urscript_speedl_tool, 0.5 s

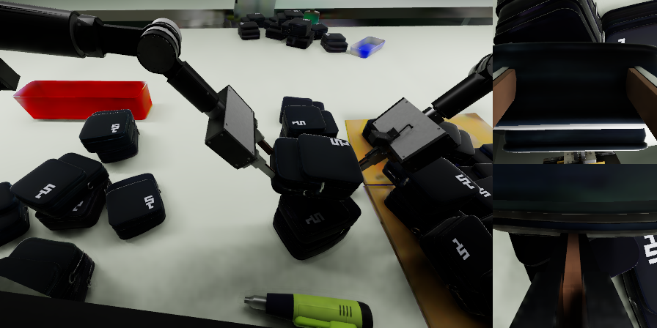R 250 400 354, -61 78 -10, -1 11 99, 0. L 50 369 352, 62 78 0, 0 0 100, 61. Base. Head 6 47. Camera 612, 0 73 68, 100 0 0

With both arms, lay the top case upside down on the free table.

speedl(in_tool([0.001, 0.001, 0.000, -0.02, 0.03, 0.01]), a=5) # right
rq_move(255) # right
speedl(in_tool([-0.003, 0.003, -0.004, 0.00, -0.01, 0.00]), a=5) # left
rq_move(45) # left
set_base([0.000, 0.000, 0.006])
set_head([0.00, 0.00])
